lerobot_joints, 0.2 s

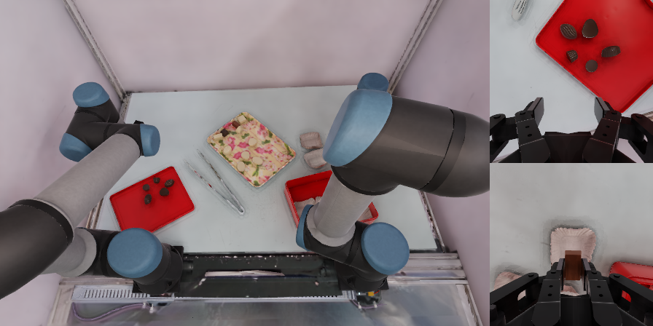R joints -202 -89 135 -136 -90 46, 400 -324 79, 0 0 -100, -93 -38 0, 19. L joints -186 -105 136 -121 -90 104, 334 408 144, -1 1 -100, -94 34 1, 59. Camera -189 2 960, 51 3 -86, -1 -100 -4
{"right_j1.pos": -202.2, "right_j2.pos": -89.0, "right_j3.pos": 135.2, "right_j4.pos": -135.7, "right_j5.pos": -89.8, "right_j6.pos": 45.7, "right_grip.pos": 22, "left_j1.pos": -185.9, "left_j2.pos": -105.3, "left_j3.pos": 136.3, "left_j4.pos": -120.7, "left_j5.pos": -89.9, "left_j6.pos": 103.9, "left_grip.pos": 70}

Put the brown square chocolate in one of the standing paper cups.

{"right_j1.pos": -202.5, "right_j2.pos": -89.0, "right_j3.pos": 134.9, "right_j4.pos": -135.6, "right_j5.pos": -89.9, "right_j6.pos": 45.4, "right_grip.pos": 0, "left_j1.pos": -185.9, "left_j2.pos": -105.3, "left_j3.pos": 136.3, "left_j4.pos": -120.7, "left_j5.pos": -89.9, "left_j6.pos": 103.9, "left_grip.pos": 70}
